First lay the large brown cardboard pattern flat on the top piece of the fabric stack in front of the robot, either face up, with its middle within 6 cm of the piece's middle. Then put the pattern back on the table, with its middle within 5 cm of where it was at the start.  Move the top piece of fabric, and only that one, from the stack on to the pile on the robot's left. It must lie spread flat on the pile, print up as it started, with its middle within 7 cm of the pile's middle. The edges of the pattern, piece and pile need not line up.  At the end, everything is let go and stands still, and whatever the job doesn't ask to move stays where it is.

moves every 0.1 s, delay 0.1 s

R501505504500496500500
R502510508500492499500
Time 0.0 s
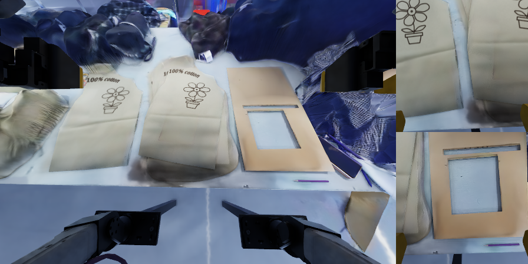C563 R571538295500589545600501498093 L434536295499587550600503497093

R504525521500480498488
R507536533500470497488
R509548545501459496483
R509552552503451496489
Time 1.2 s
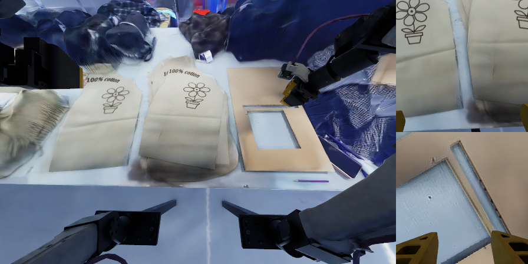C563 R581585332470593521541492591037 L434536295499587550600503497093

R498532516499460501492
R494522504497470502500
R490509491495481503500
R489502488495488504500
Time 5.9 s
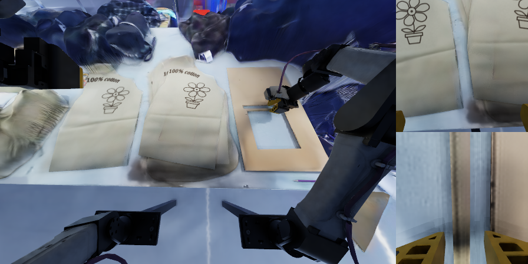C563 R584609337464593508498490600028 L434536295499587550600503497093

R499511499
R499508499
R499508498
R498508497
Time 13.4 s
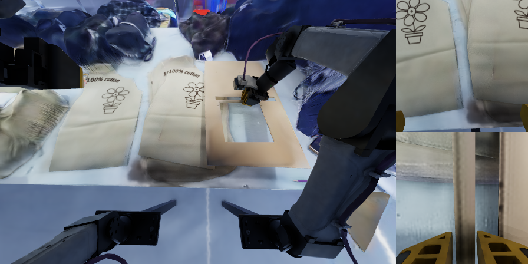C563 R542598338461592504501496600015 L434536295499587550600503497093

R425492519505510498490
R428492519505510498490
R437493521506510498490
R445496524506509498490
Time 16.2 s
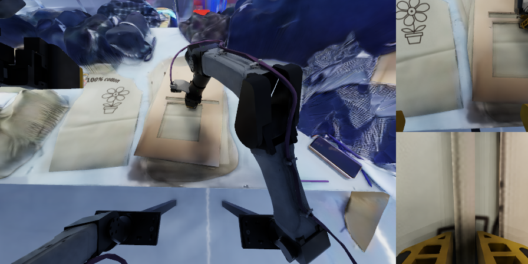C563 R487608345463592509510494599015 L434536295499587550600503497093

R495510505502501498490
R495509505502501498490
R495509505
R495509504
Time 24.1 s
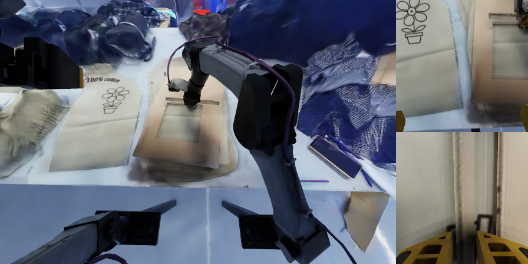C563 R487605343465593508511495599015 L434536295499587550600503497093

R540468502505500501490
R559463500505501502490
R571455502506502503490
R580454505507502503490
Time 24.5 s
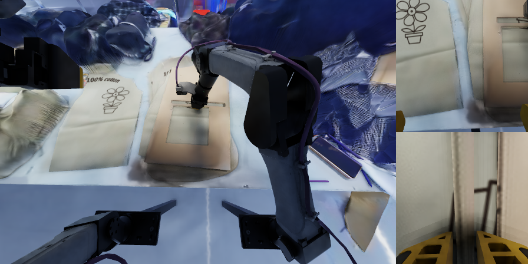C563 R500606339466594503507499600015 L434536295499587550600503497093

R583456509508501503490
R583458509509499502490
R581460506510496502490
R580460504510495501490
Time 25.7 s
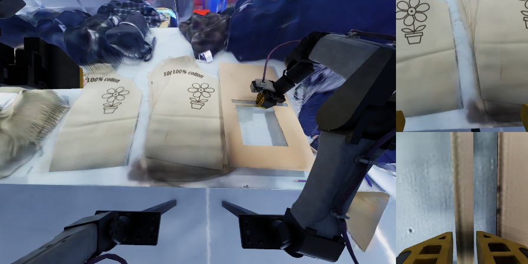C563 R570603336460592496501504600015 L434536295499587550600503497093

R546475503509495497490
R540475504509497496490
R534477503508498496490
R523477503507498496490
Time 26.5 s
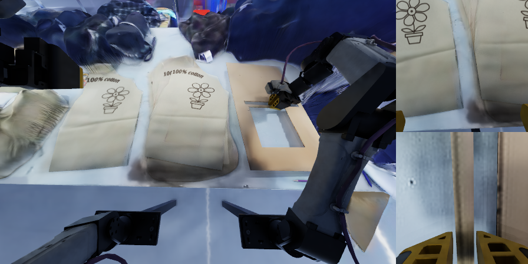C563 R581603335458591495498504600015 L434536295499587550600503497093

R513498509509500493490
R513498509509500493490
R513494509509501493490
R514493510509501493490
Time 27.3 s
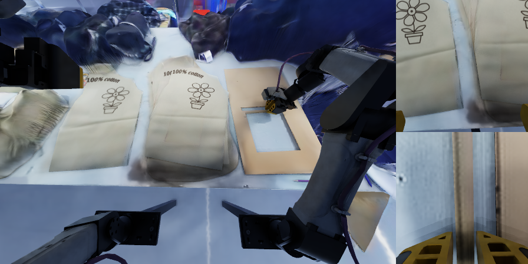C563 R581610335459591496496502600015 L434536295499587550600503497093

R513501510507501494490
R513501510506501494490
R513501510506501494490
R514501510506501494490
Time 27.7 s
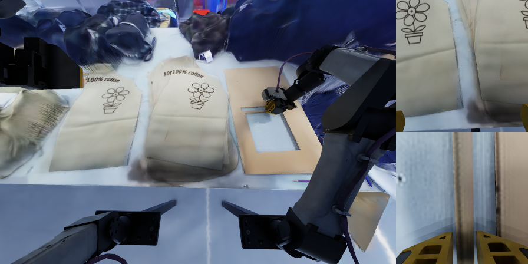C563 R581610335459591497496502600015 L434536295499587550600503497093

R514501509506501494490
R514501510506501494490
R513501510506501494490
R513501510506501494490
R514501510506501494490
R514501510506501494490
R514501509506501494490
R513501510506501494490
R513501510506501494514 L501504505500500499500
R514501510506501494509 L502508510500501498500
R514501510506501494507 L506520524500501495490
R515497512507501494500 L509530537499502492490
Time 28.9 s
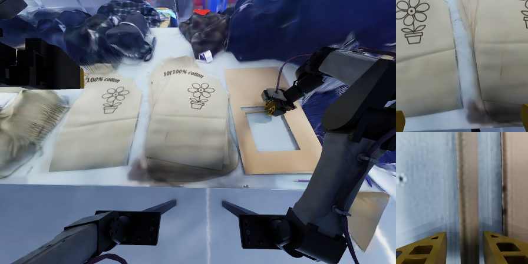C563 R581611334458591496497503600024 L434537295499587550600503497091

R514494513508501493500 L514540552500503489486
R513494513507501494500 L517543561502503487491
R513489511507501494500 L519543566504504486485
R511484510506501495500 L519541568505503485490
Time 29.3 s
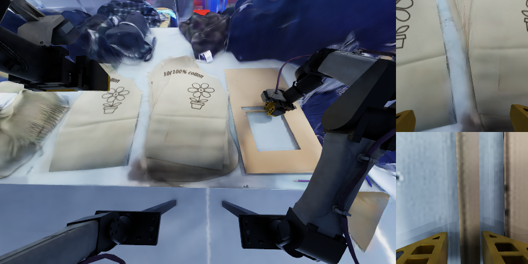C563 R581612335459591498497501600023 L437554311509589544600493494070

R509478508505501496500 L520540569505503484485
R507472505503501497500 L521541567505504484490
R506463505503501498500 L522541566504504484485
R503457502 L522539567505504484490
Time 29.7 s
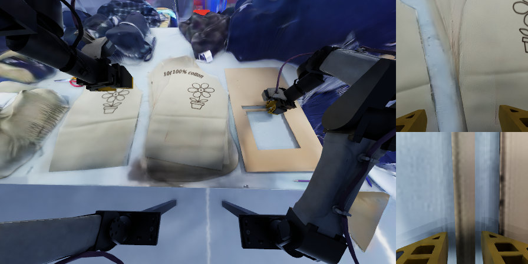C563 R584609338465594503496496600023 L441571329521588542598480493051

R498452493500502502500 L521531565506504485488
R494451484498503503500 L520524562507503485492
R488447470502510503513 L517513548507503488493
R485435464509517501513 L515506535506503490500
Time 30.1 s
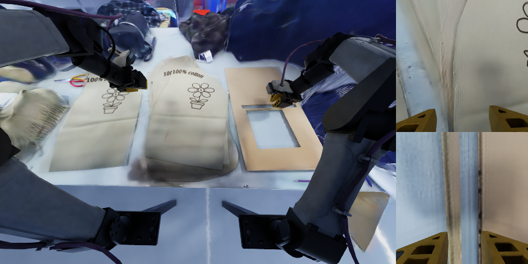C563 R585603337465594504498495600029 L444584346532585541595469491038

R484426464517522499517 L512498521505502493500
R489424480525525496511 L510494514504502494500
R493442493523521498509 L509494510503501495500
R495461498517517500500 L508495509503501496500
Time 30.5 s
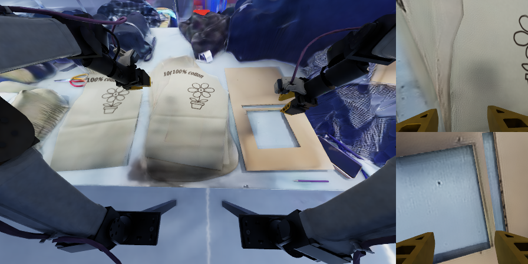C563 R580587324471594520515484598046 L445585349535583543594467490037

R497477504511510502500 L508497508502501496500
R497484504507506503500 L508498507502502496500
R497483504505503503500 L507498506502502497500
R497482502505502503500 L504499503
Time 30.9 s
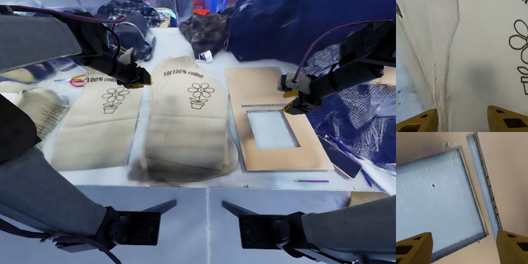C563 R580584324475592530525476594049 L447584351537582544593464488037

R496482500504501503500 L502499502
R496482500504501503500
R495483500504501503500
R495485500504500502500
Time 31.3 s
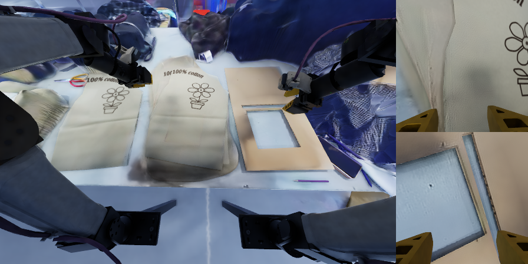C563 R580583324475592531526475593049 L448584351538581545592463487037

R496489500502500502500
R497496500
hold
hold
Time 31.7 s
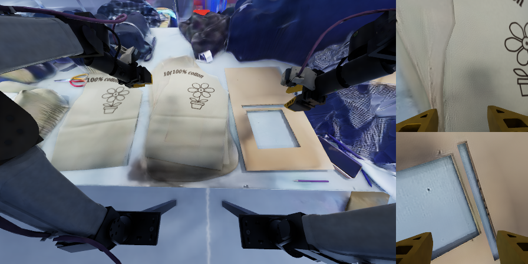C563 R579579325474590535527472592049 L448584351538581545592463487037

hold
hold
hold
R500502499
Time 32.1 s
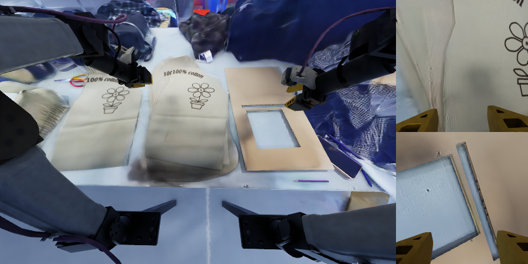C563 R579578325474590535527472592049 L448584351538581545592463487037

R500503499
R500503500
R500503500
R500503500
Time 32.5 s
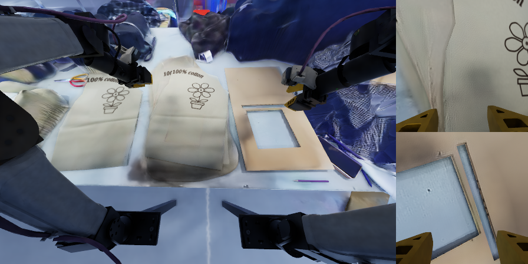C563 R579578325474590535527472592049 L448584351538581545592463487037

R500503500
R500503500
R500503500 L500506500
R500503500 L501512500499499500500
R500503500 L504525501499498500500
R500502500 L506539501499497500500
L506548499498497500500
L504548500498496501500
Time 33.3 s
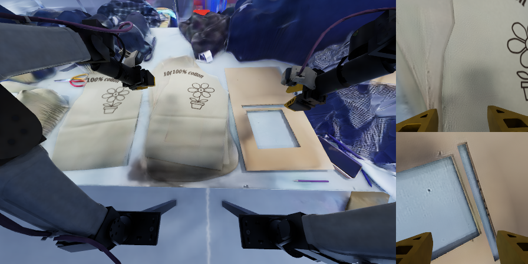C563 R579579325474590534527473592049 L450590352539580545592463487037

L500539502500496502500
L497531502501497502500
L495526501501498502500
L495525500
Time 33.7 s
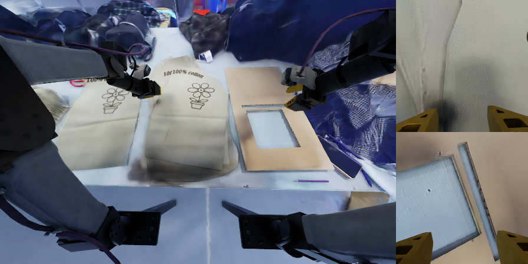C563 R579579325474590534527473592049 L451601353539580545592462489037

L495524498
L496523496499498502500
L496521495499498502500
L495520495498498502500
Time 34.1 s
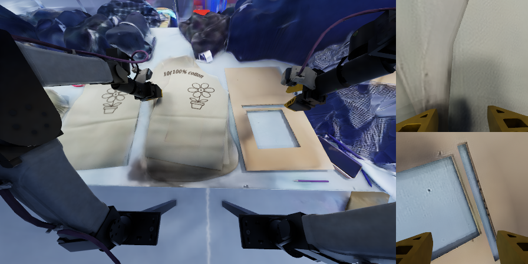C563 R579579325474590534527473592049 L451605353539580546592462488037

L496516495498498502500
L496514494498498502500
L496513494498498502500
L496513493497498502500
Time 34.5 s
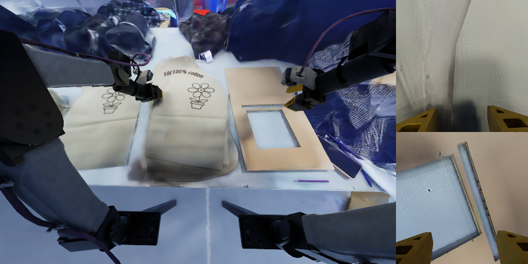C563 R579579325474590534527473592049 L451607354539579547592463488037

L496513493497498502500
L496513493497498502500
L496513493497498502500
L496512493497498501500
L497512493497498501500
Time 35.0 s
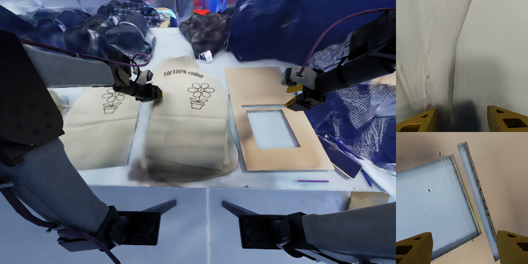C563 R579579325474590534527473592049 L451607354539579547592462488037

L497512493497499501500
L497512493497499501500
L497512493497499502500
L496512493497499502500
L496512493497499502464
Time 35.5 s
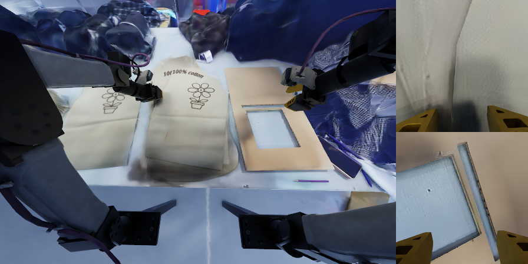C563 R579579325474590534527473592049 L451607354538579548592462488037

L497512493497499502464
L498510493496499501486
L499508493496500500493
L499507493496500500493
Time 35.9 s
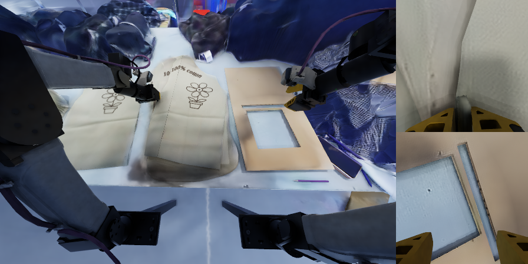C563 R579579325474590534527473592049 L450608354537579548593464489009

L499507493496500500493
L499507493496499500493
L499507494496499500493
L499506494496499500493
L500505495497500500493
L500505495
L500505495
L500505495
L500505495
L501505495
L501505495
L501505495
L500504495
L500504495
L500504496
L501504496
L501504496
L500504496
L500504496
L500499496
L500494496
L500482496
L500469496
L494459496499499501493
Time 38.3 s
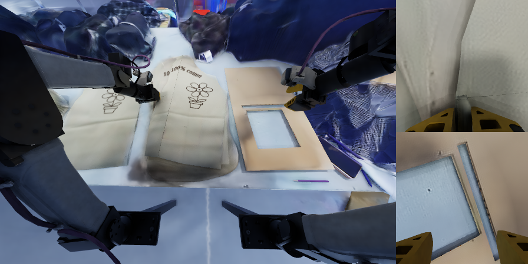C563 R579579325474590534527473592049 L450608352537581545592463490009

L486449498501499502493
L468450499505498506493
L449451501509497510493
L433452505513497514493
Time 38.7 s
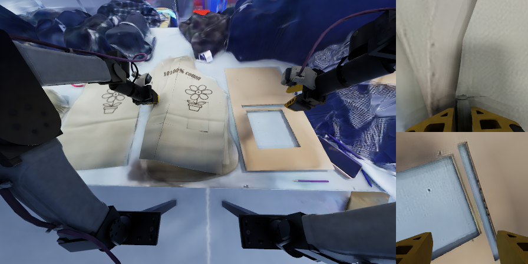C563 R579579325474590534527473592049 L447607346536586535593463496009

L425452509516496517493
L423452513518497519493
L423450516519498520493
L424446519521499520493
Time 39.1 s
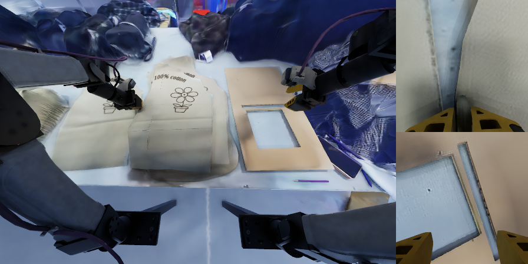C563 R579579325474590534527473592049 L426609339525592531596472504009

L424444522522500521493
L422442525523500522493
L420441527523500524493
L418443527523500524493
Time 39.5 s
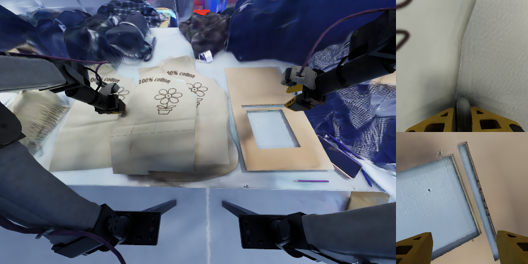C563 R579579325474590534527473592049 L409609334516594531598481506009

L417445526522500524493
L417448525521500524493
L415451524519500525493
L417455523518500525493
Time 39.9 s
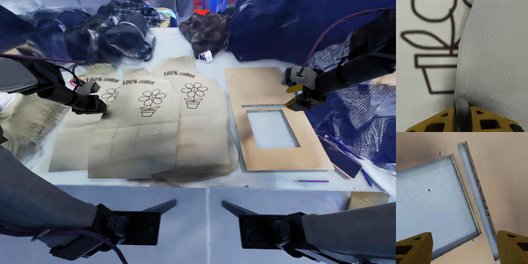C563 R579579325474590534527473592049 L388605331503594534599494509009

L419456522517500525493
L424455523518501521493
L427453525518502519493
L429452526518503517493
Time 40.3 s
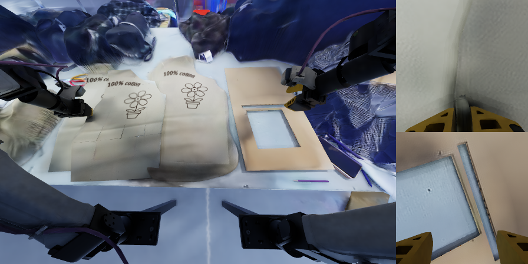C563 R579579325474590534527473592049 L373607329495594534599501510009

L432453523517503516493
L436454521517504514493
L439455520516504513493
L449455521516504512493
